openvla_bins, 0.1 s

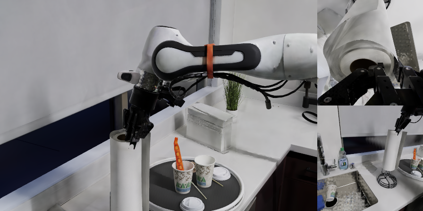R -82 109 1130, -30 94 17, 53 31 -79, 17. Camera 886, 0 -94 -34

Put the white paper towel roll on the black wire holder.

128 137 131 128 128 128 0
